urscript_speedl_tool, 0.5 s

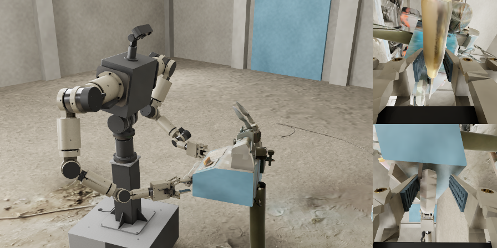R 8 887 1581, 91 6 42, -2 100 -10, 44. L 134 870 1889, 64 -9 -76, 7 -98 17, 26. Camera 1634, 0 34 94, 100 0 0

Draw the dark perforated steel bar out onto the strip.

speedl(in_tool([0.026, 0.004, -0.025, 0.00, 0.00, 0.00]), a=5) # right
rq_move(113) # right
speedl(in_tool([0.000, 0.000, 0.000, 0.00, 0.00, 0.00]), a=5) # left
rq_move(255) # left
